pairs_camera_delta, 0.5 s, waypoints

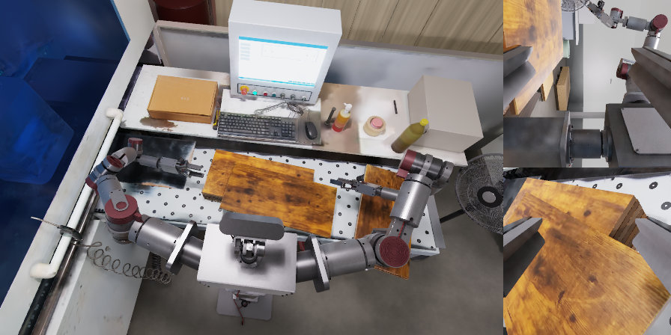R 406 63 1288, -72 -20 66, 68 -5 73, 66. L -243 23 1290, 98 20 -8, 2 -46 -89, 67. Camera 1379, 2 -46 -89

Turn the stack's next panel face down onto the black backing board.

R: position x=+25 y=+71 z=-27 rotation rx=+29.0 ry=-2.0 rz=-21.2 grip=-10 | L: position x=+2 y=+1 z=-1 rotation rx=-0.2 ry=+0.3 rz=+0.3 grip=+1
